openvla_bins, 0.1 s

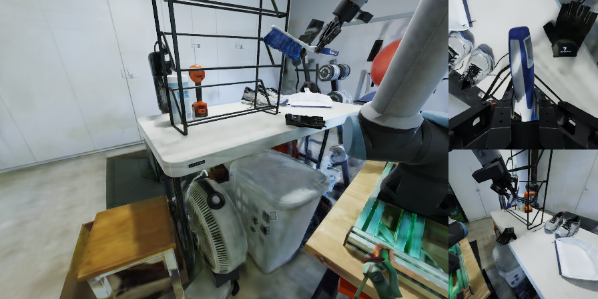R 390 -421 744, -41 65 64, -19 63 -75, 23. Camera 260, -2 -90 -43

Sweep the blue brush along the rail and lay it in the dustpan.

145 128 139 131 114 124 0
